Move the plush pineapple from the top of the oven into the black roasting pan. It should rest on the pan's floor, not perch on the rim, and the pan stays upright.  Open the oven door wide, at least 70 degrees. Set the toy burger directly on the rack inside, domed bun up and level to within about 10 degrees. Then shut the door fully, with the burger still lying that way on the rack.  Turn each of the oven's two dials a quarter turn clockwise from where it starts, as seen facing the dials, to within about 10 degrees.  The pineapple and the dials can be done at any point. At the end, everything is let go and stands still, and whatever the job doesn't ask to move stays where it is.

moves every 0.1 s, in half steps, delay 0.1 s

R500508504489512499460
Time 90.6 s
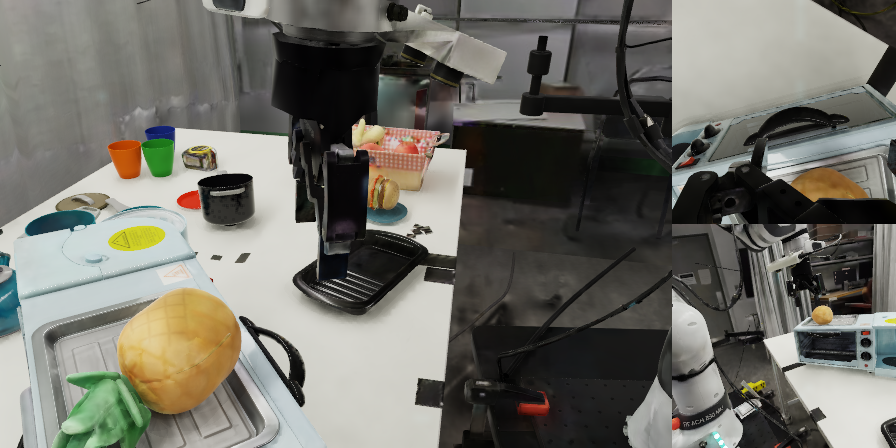C527 R495561347495600501526503404087e614466363

R498518508478524501460
R498526514467536500460
R496532518462542500467
R496534518461544499477
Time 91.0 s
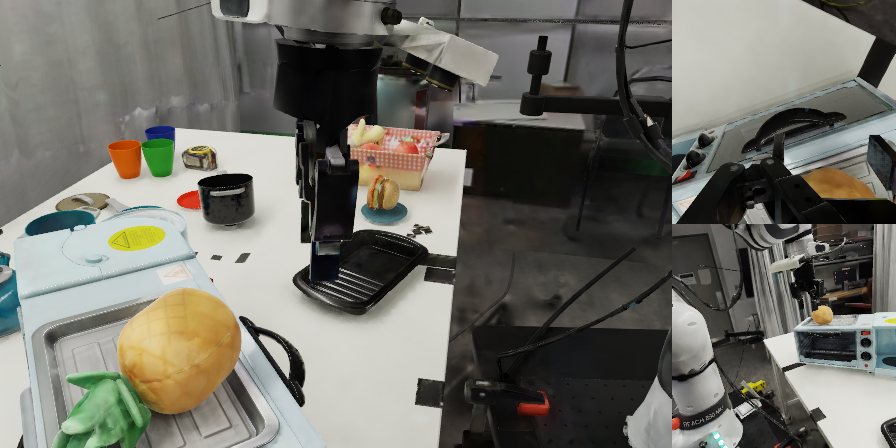C527 R495563348495599489514490401053e614466364

R497534516461544499488
R498532514462544500500
R498532514462544500500
R497530516462544500500
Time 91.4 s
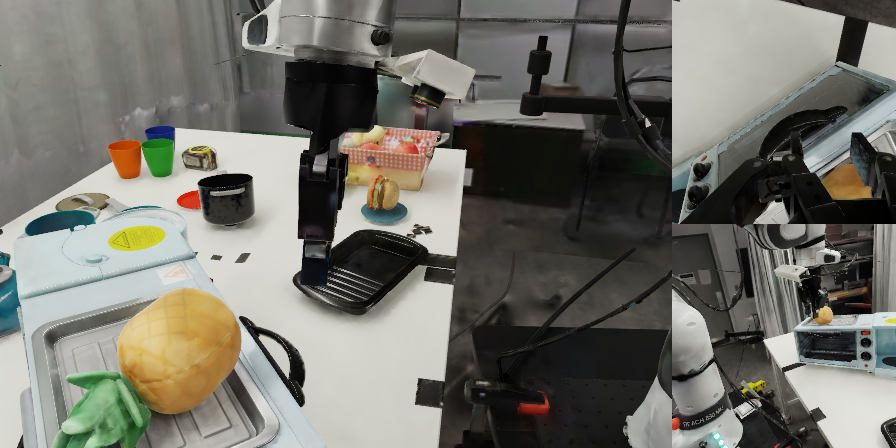C527 R494568351492596472493471405041e613466366

R497530516462544500500
R497530516462542502500
R497530516462542502500
R497530516462540502500
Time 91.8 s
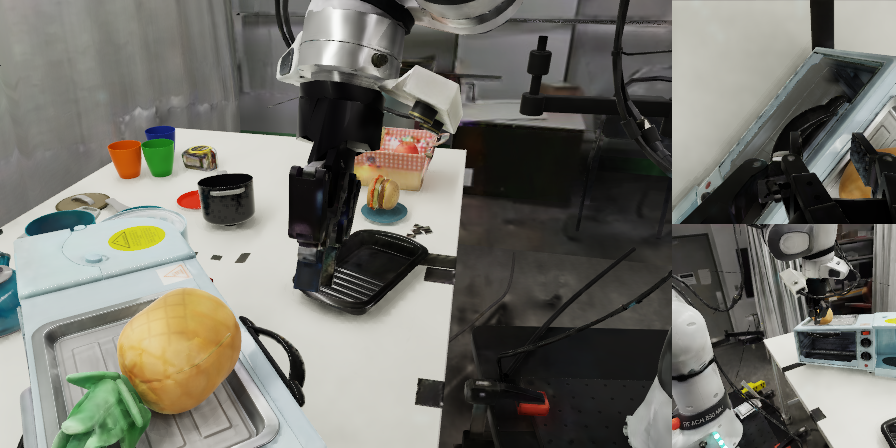C527 R494572353485590458474456414041e613466368

R495530515462540502500
R496530514462540502500
R494530513462540502500
R493532510463538503500
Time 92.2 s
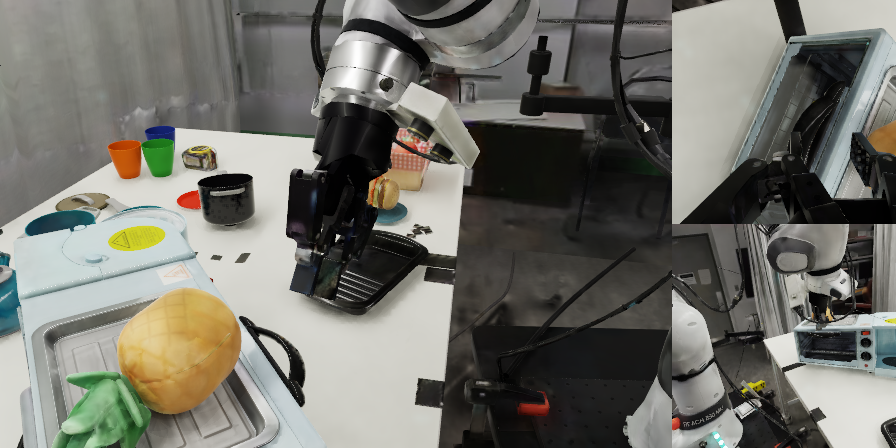C527 R493576355475580445457440432041e611466370

R492534512463538503500
R486542502466536502500
R483546494471532502500
R482544492478526501500
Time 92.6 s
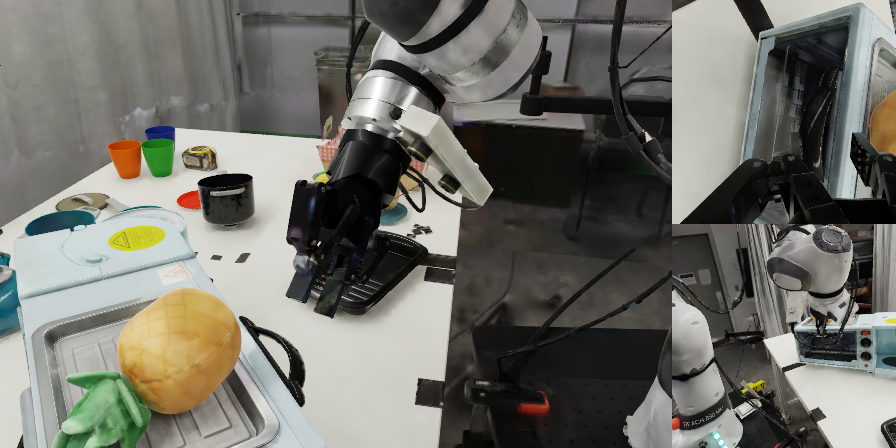C527 R492580356463568437446429455041e608465373

R482540487488516501500
R484532488496508500500
R484524488
R483516490
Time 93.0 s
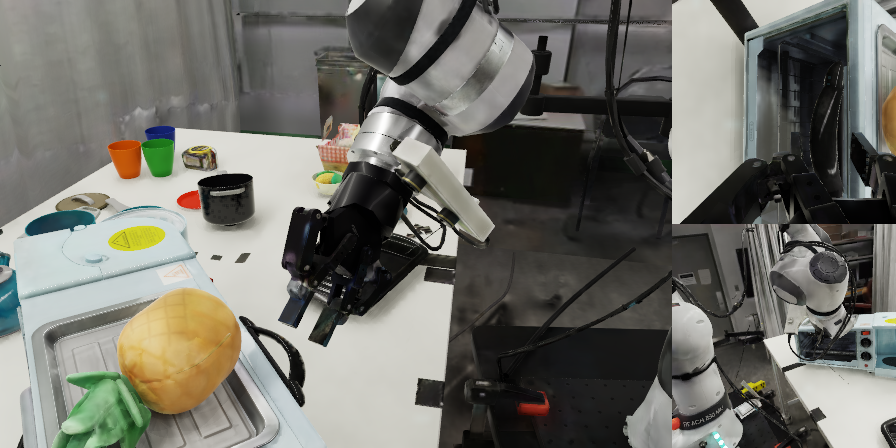C527 R491587353459563435442426465041e601465374

R479512492
R478512494
R478512494
R479512497
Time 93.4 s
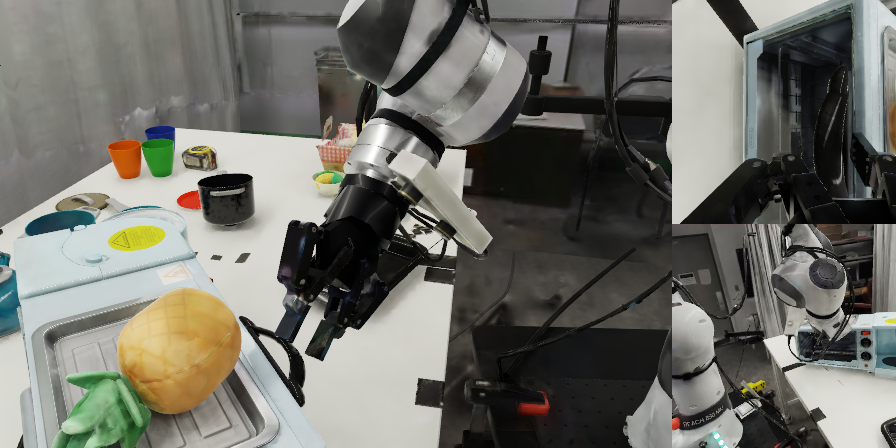C527 R490588352458563434442426466041e598465373

R482508500
R483506503
R485502504
R487500505
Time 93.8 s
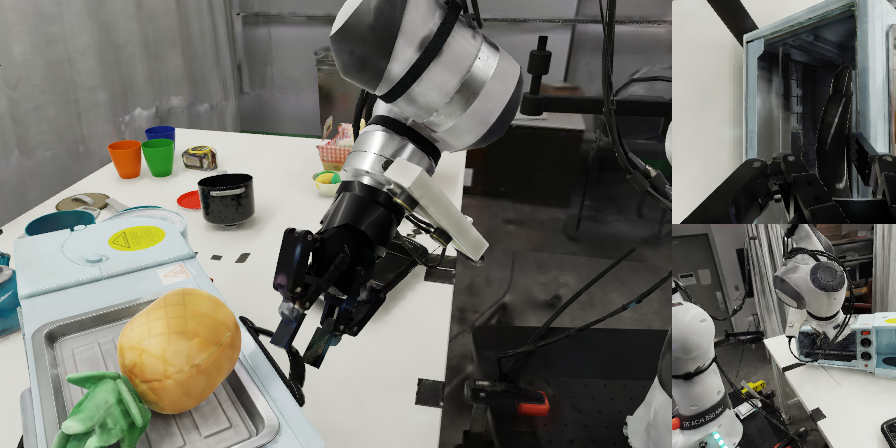C527 R489589351459563435442426466041e596465373

R488500503
R488500503
R489500504
R494500504
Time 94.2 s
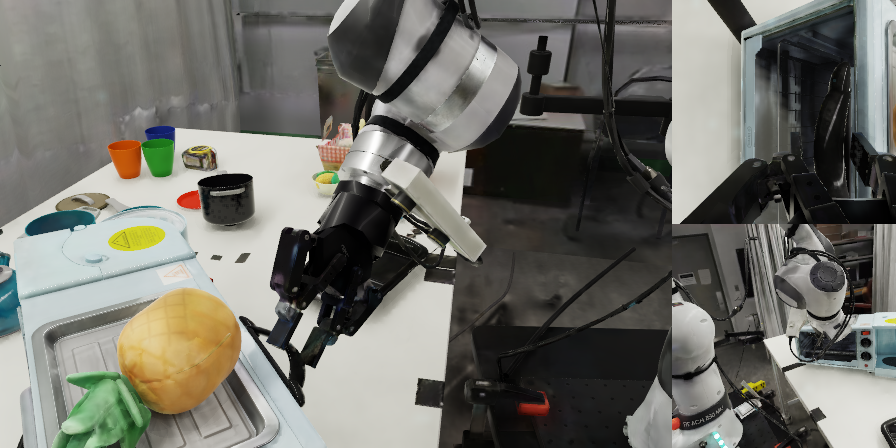C527 R488589351458563435442426466041e595465372

R496500503
hold
hold
hold
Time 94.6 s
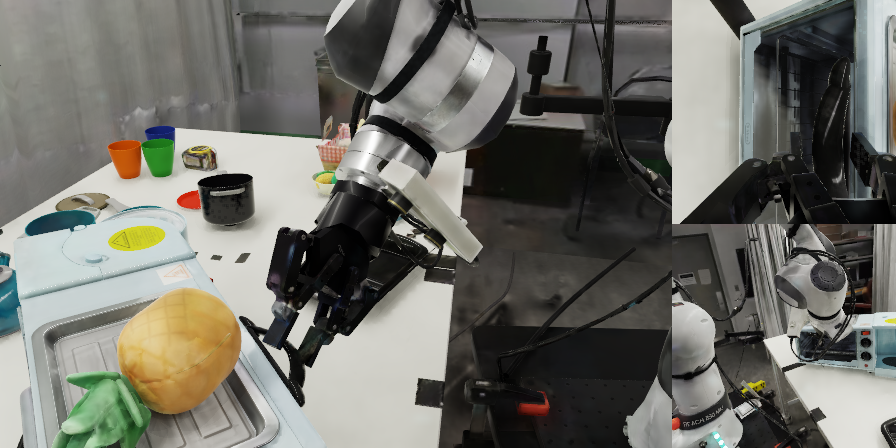C527 R487589351457563436443426465041e595465372

hold
R501500498500500500460
R501500498500500500460
R501500498500500500462
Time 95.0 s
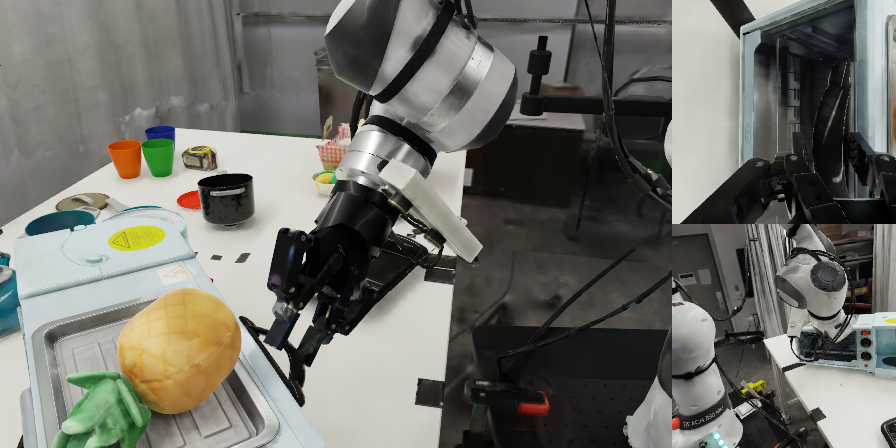C527 R487589351457563435443426465027e595465372

R502500501500500500472
R502500501500500500476
R502500501500500500476
R502500501500500500476
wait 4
R521508512
R541516526
R562530538497500505490
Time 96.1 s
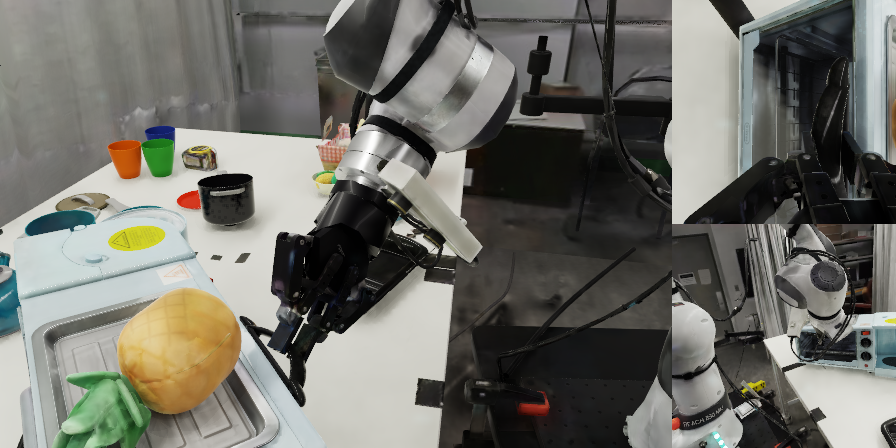C527 R487589351457563435443426465024e595465373

R583546550494500508490
R579546548495502506490
R579560548490504513490
R575566544486504520490
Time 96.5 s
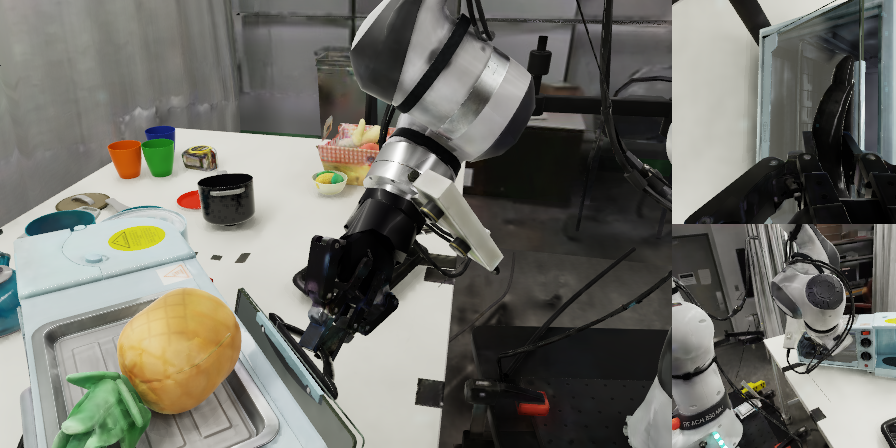C527 R496594357454559433448421467023e595465375

R559560534485502517490
R554568532484502519490
R545568526484502519490
R542568524484502519490
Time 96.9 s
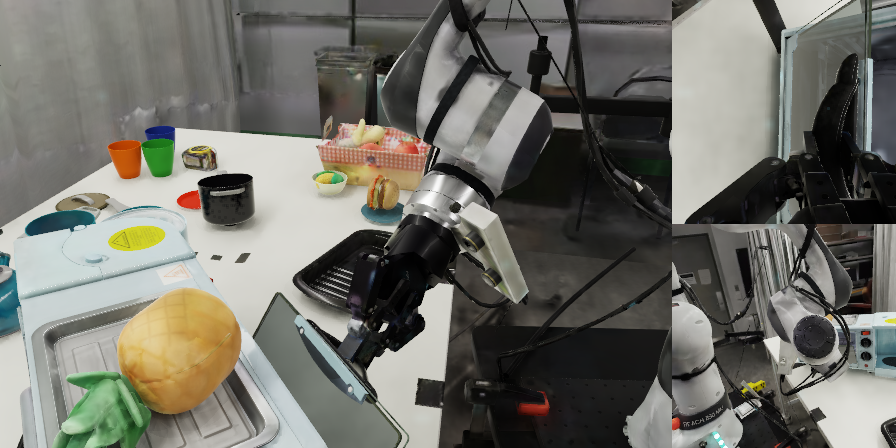C527 R503601361446547430459413473022e586466375

R534558518488500512490
R528558515489498508490
R521554512489498504490
R518550508489498504490
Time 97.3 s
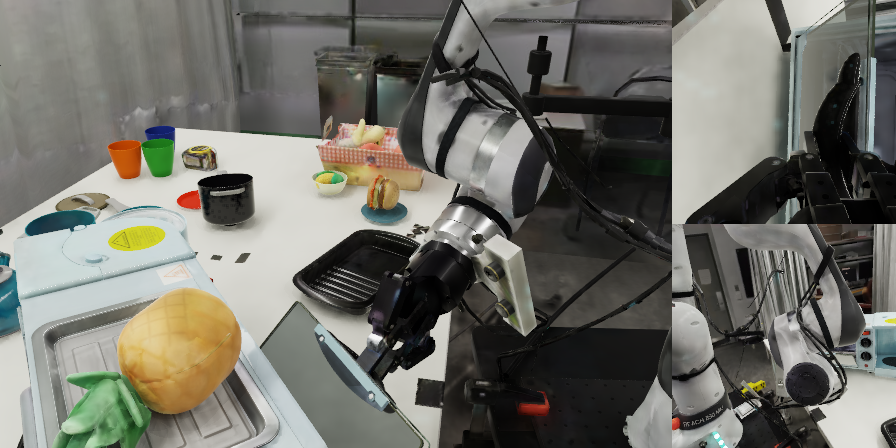C527 R506606363442539429467408477021e571469374

R516548508490498502490
R513546506491498500490
R511544505494498499490
R511544505494498499490
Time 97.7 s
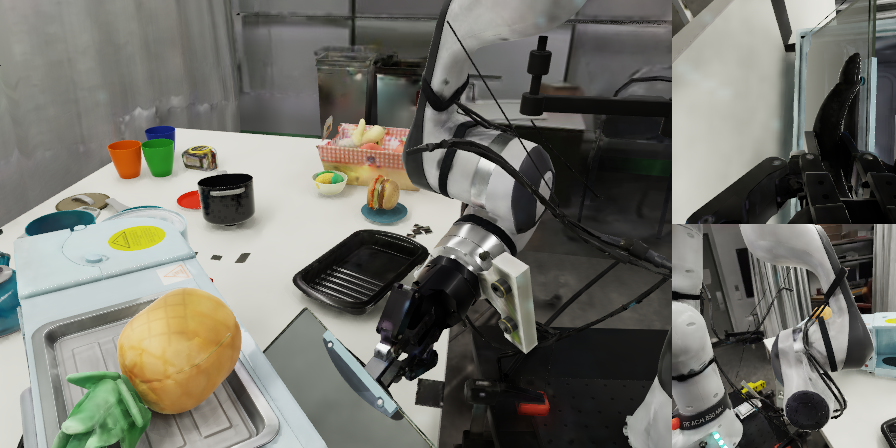C527 R508610364440532427473406481020e558475375

R511544505494498499490
R509542504494498499490
R507536503495498496490
R505532503496498494490
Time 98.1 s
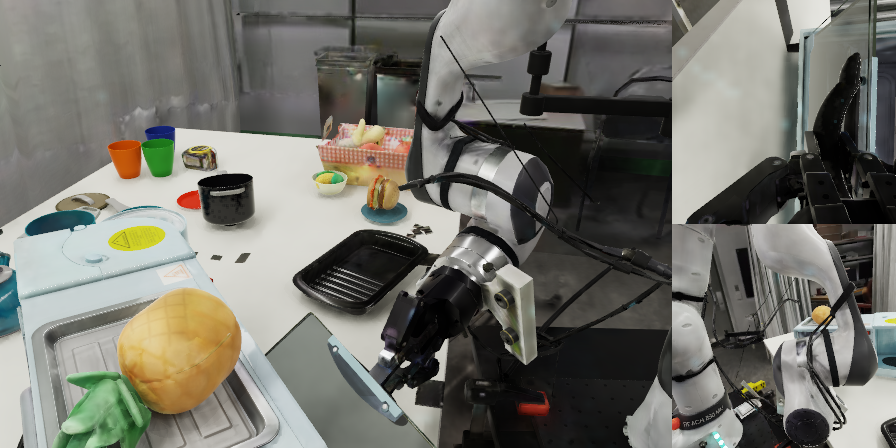C527 R509613365439529426475405483020e551480376

R504526500498498495490
R503520499498498495490
R501514498
R499512497
